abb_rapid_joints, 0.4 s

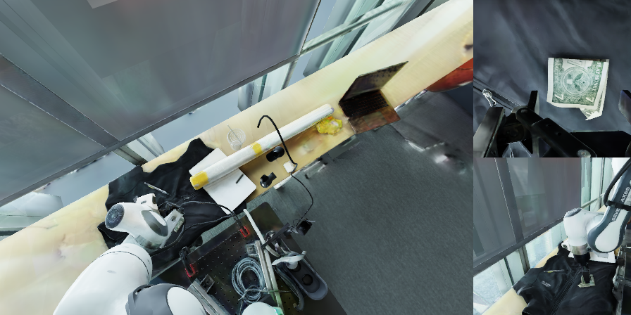R joints 25 39 -8 -122 -4 152 -7, 489 132 64, -13 -15 -98, -49 87 -7, 85. Camera 336 -93 986, 27 -18 -94, -51 -86 2
MoveAbsJ [25.4,38.7,-7.7,-122.1,-3.7,151.7,-6.8], vmax, fine, tool0;
g_MoveTo 85.0;

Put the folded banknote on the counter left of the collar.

MoveAbsJ [25.0,37.7,-7.3,-124.1,-5.4,153.2,-6.3], vmax, fine, tool0;
g_MoveTo 85.1;
